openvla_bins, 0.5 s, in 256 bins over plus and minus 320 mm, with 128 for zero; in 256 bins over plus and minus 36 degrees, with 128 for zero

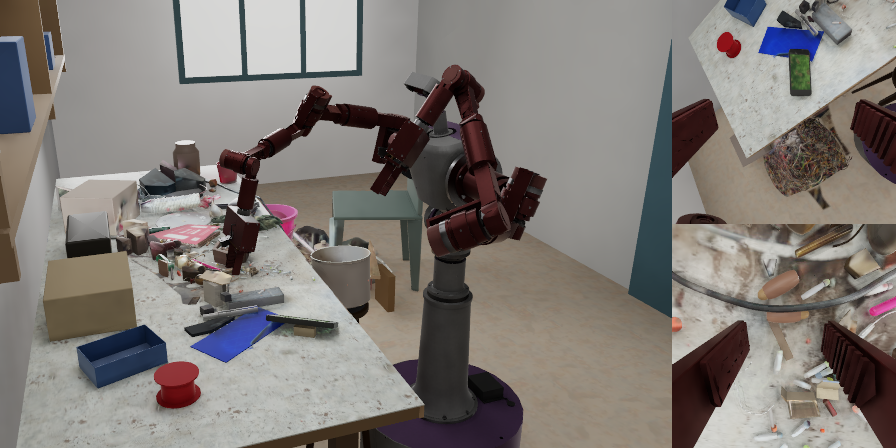R -294 122 1851, -22 95 23, -44 -31 84, 49. L 102 -82 1482, -54 83 12, 22 0 97, 92. Camera 790, 0 -94 -34

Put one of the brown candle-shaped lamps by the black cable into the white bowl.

127 134 130 128 128 128 135 128 128 128 128 128 128 255
